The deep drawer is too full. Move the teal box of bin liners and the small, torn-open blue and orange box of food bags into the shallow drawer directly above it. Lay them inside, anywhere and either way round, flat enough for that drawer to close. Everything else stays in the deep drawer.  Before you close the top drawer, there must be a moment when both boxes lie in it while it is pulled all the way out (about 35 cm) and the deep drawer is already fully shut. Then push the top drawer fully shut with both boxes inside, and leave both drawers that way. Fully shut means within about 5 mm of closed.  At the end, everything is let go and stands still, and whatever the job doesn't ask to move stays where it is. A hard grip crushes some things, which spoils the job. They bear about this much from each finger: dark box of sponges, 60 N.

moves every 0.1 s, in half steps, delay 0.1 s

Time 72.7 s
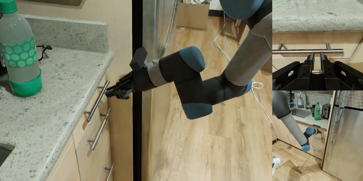C537 R482652444417553518522501598014

R644424470501500502540
R648418469501500502540
R646416468501500502540
R618430474500500500531
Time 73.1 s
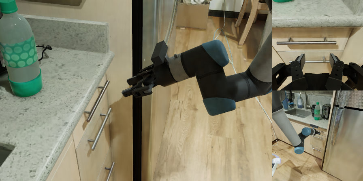C537 R499644441417553518522500598054

R592446479500500500531
R561464486500500500525
R537478493500500500513
R521488497
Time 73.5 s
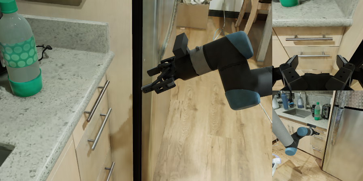C537 R509638438417553518522500598085

R510494500
R506496501
R503498503
R503498503
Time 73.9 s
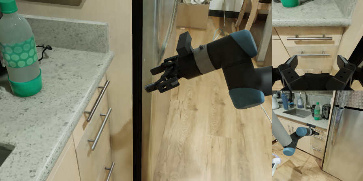C537 R510637438417553518522500598085

hold
hold
hold
hold
hold
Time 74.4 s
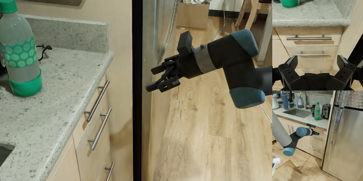C537 R510637438417553518522500598085

hold
hold
hold
hold
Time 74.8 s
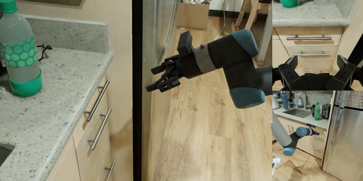C537 R510637438417553518522500598085

hold
hold
hold
hold
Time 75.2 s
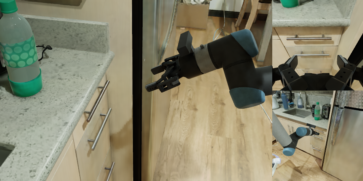C537 R510637438417553518522500598085

hold
hold
hold
hold
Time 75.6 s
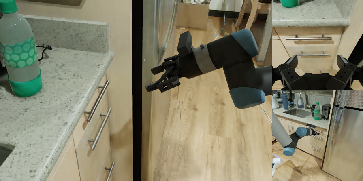C537 R510637438417553518522500598085

done
